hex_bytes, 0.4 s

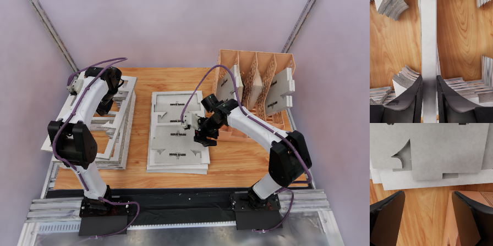R 97 827 394, -45 89 -1, 1 2 100, 62. L -343 760 484, -62 78 7, 14 2 99, 13. Camera 936, 1 87 49, 100 -2 0

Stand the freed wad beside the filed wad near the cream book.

8048017FE80080080041480880680280D7FF7FDFFF
